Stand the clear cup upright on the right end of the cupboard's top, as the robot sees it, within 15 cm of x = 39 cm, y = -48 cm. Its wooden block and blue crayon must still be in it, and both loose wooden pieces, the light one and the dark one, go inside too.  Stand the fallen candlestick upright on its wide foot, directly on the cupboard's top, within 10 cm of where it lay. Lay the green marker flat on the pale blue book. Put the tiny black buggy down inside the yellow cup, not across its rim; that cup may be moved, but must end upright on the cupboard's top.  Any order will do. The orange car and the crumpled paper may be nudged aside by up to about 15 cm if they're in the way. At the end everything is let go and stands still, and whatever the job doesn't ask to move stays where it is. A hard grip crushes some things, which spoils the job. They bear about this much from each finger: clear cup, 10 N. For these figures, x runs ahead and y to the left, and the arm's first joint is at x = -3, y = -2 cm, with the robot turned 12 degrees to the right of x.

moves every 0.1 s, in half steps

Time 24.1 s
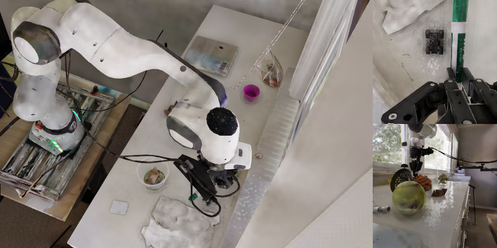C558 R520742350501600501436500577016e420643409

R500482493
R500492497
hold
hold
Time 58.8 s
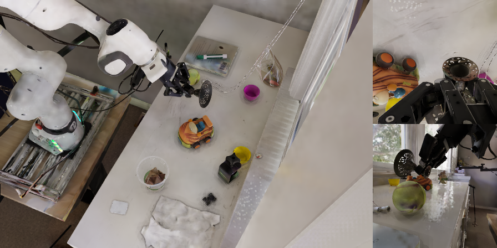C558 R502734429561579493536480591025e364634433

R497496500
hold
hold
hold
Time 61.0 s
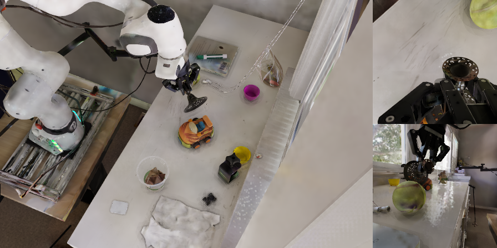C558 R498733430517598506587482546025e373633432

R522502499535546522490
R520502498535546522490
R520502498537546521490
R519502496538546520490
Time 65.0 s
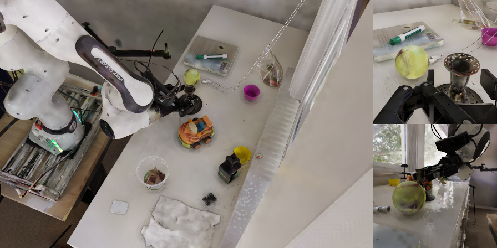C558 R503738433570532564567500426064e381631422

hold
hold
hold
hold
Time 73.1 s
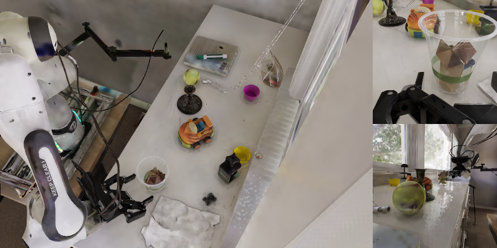C558 R470741347572532561565499424088e396639391

R528508526498506504500
R524508524498506504500
R523506523500506503500
R519506521501506504500
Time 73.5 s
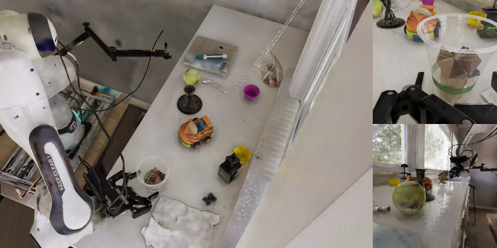C558 R473741350572532561565498424088e396638392

R519508516501506504500
R519508516501506504500
R519508516501506504500
R520508518499506506500
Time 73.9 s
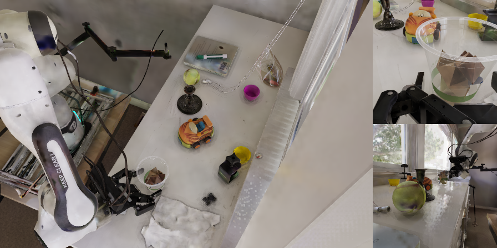C558 R475741352572532561565498424088e396638393

R516508516499506506500
R511508512500506507500
R506506508502506506500
R503506505502506506500
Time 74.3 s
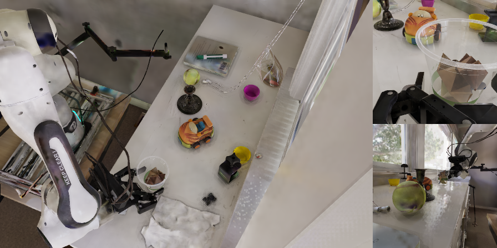C558 R477742353572533561565498424088e396638394

R505508504502506506500
R505508504502506506500
R503506505
R502502503
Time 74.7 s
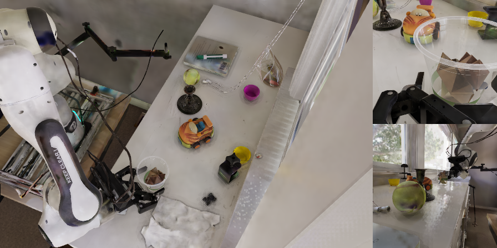C558 R477742354573534560564500423088e396637394

hold
hold
hold
hold
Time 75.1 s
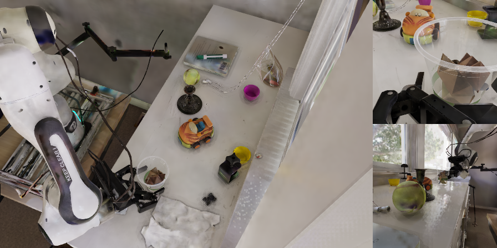C558 R477742354573534559563500422088e395637395

hold
hold
hold
R500502500499498498495
R500502500499498498495
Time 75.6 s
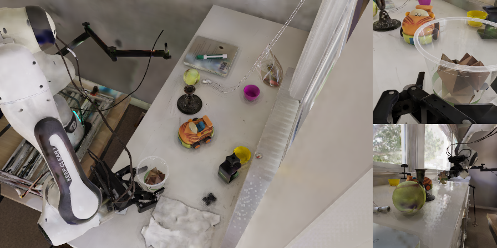C558 R477742354573534559563500422084e395637395

hold
hold
hold
hold
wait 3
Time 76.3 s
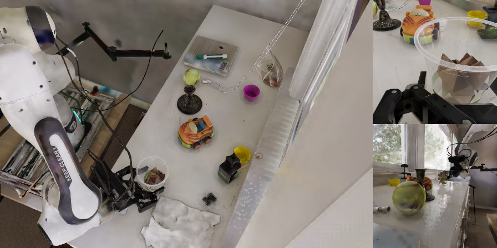C558 R477742354573534559563499422082e395637395

hold
R500490500
R500478500
R500462500
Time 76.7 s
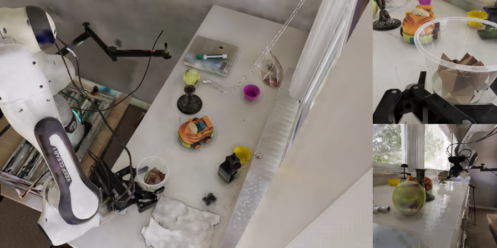C558 R477742354573534559563499422082e395637395

R500448500
R496428498
R490412497
R486406498503500505500
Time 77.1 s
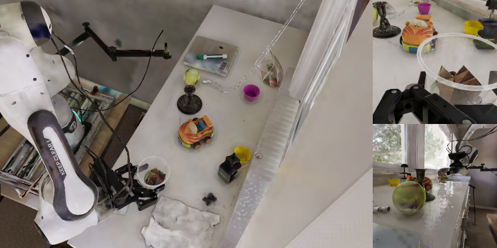C558 R478734353574533559563497422082e392636398

R484408499503500505500
R484432502505500507500
R486456505505498507500
R489478505505498507500
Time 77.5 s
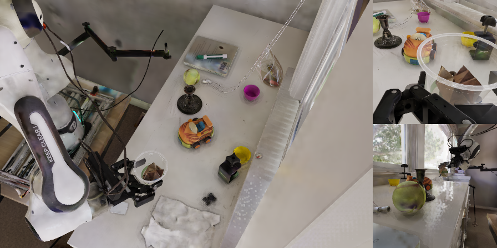C558 R477725352574533558563496422082e387634402

R491488504505498507500
R491492504505498507500
R491492504505498507500
R494492502
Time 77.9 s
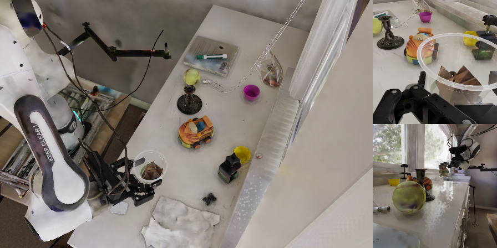C558 R476725353573533559563499423082e387634402

R494490499
R497492500
R497494500
hold
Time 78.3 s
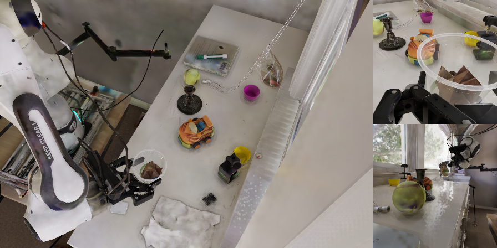C558 R476724353573534560564500423082e386634403

hold
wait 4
R492498481500506500500
R484492463500512500500
R473486438500520500500
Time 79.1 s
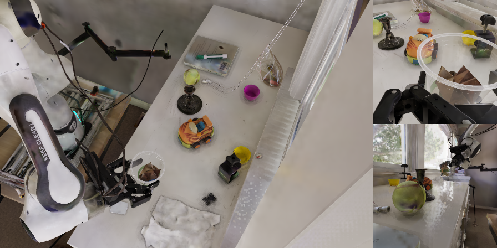C558 R474724350574534558561500421082e386634403

R467482418499526498500
R467480408497530500500
R479484429499524498500
R484488425499526498500
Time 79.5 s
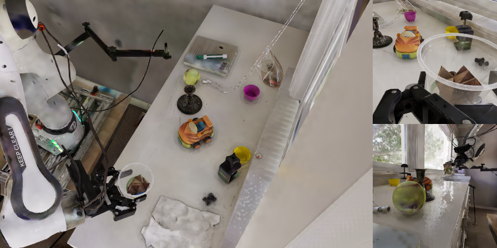C558 R468721340580534549553500415082e384633402

R485492420499528498500
R480496406500530500500
R486498424500524500500
R484506418500526500500
